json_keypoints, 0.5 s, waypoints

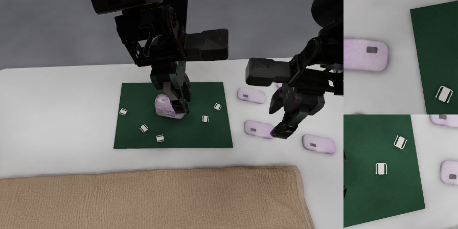R 440 26 91, 7 32 -94, 98 -19 0, 30. L 489 254 62, 1 0 -100, -98 21 -1, 59. Camera 715 -23 559, -47 1 -88, 4 100 -1
{"right": {"points": [431.5, -13.3, 204.0, 415.2, 30.4, 90.7, 463.9, 20.8, 90.8]}, "left": {"points": [488.4, 254.4, 182.1, 450.6, 262.3, 61.8, 527.9, 245.5, 62.4]}}

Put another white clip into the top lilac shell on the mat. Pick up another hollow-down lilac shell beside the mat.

{"right": {"points": [431.0, 28.2, 155.4, 414.2, 72.0, 42.3, 462.5, 62.5, 42.1]}, "left": {"points": [507.4, 322.6, 171.9, 468.4, 330.5, 51.9, 546.6, 314.6, 51.9]}}
